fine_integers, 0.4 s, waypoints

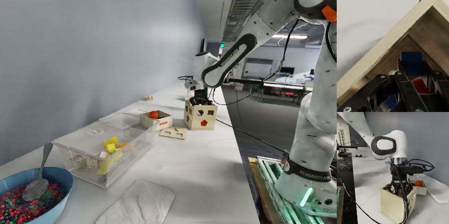R 402 -343 77, -8 -30 -95, -96 27 0, 29. Camera 365 617 354, 23 -93 -30, -96 -26 8
40198,-34265,7700,17405,-22864,2797,2868

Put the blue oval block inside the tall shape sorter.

40221,-34202,7457,17409,-22864,2803,4
